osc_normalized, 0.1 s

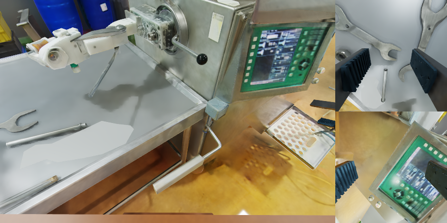R 418 -503 178, 79 37 -48, 15 65 74, 88. L 357 792 150, 6 -10 -99, 91 42 1, 54. Base. Camera 60 -1 567, 68 0 -73, 0 -100 0

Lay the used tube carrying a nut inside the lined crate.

[0.000, 0.000, 0.000, 0.000, 0.000, 0.000, -1.00, 0.000, 0.000, 0.000, 0.000, 0.000, 0.000, -0.22, -0.005, 0.030, 0.015]
